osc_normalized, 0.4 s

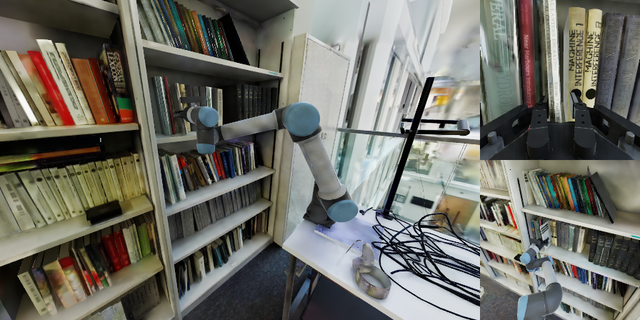R 632 443 547, 100 -9 1, -9 -99 7, 28. Camera -204 871 589, 65 -69 -31, -72 -69 2

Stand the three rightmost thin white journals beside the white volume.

[-0.006, 0.002, -0.003, -0.006, 0.004, 0.000, 1.00]
